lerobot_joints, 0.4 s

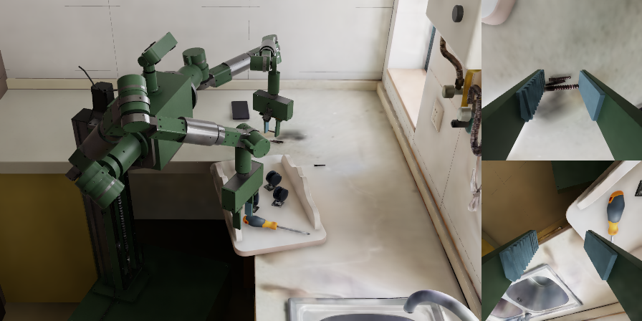R joints 49 76 -46 -97 139 65 -117, 385 -248 168, 0 0 -100, 21 98 0, 59. L joints -7 29 -8 -137 -103 97 30, 291 403 61, 0 0 -100, -96 29 0, 42. Camera 775 -1443 1226, -26 78 -56, 95 31 0
{"right_j1.pos": 48.9, "right_j2.pos": 75.7, "right_j3.pos": -45.8, "right_j4.pos": -96.9, "right_j5.pos": 139.0, "right_j6.pos": 64.7, "right_j7.pos": -117.4, "right_grip.pos": 69, "left_j1.pos": -7.4, "left_j2.pos": 29.5, "left_j3.pos": -7.7, "left_j4.pos": -137.0, "left_j5.pos": -103.0, "left_j6.pos": 96.8, "left_j7.pos": 29.6, "left_grip.pos": 49}

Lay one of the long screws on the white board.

{"right_j1.pos": 48.9, "right_j2.pos": 75.7, "right_j3.pos": -45.8, "right_j4.pos": -96.9, "right_j5.pos": 139.0, "right_j6.pos": 64.7, "right_j7.pos": -117.4, "right_grip.pos": 68, "left_j1.pos": -8.3, "left_j2.pos": 40.6, "left_j3.pos": -6.1, "left_j4.pos": -134.4, "left_j5.pos": -102.6, "left_j6.pos": 95.0, "left_j7.pos": 21.3, "left_grip.pos": 44}
